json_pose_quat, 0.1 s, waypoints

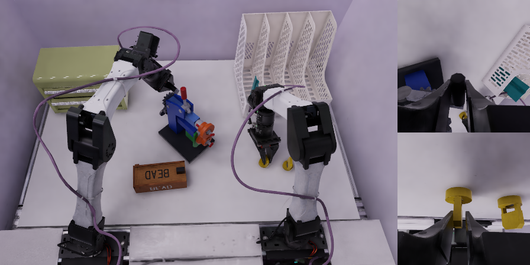R 261 -256 35, -34 -7 -94, 19 -98 1, 16. L 501 80 154, 47 -24 -85, 58 -64 50, 19. Camera -165 16 952, 51 -4 -86, -4 -100 2
{"right": {"position": [0.261, -0.256, 0.035], "rotation": [0.020, 0.979, 0.094, -0.177], "gripper": 0.016}, "left": {"position": [0.501, 0.080, 0.154], "rotation": [0.208, 0.889, 0.368, 0.179], "gripper": 0.019}}

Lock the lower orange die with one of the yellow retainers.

{"right": {"position": [0.261, -0.255, 0.035], "rotation": [0.021, 0.979, 0.096, -0.178], "gripper": 0.001}, "left": {"position": [0.501, 0.080, 0.155], "rotation": [0.205, 0.888, 0.367, 0.183], "gripper": 0.000}}
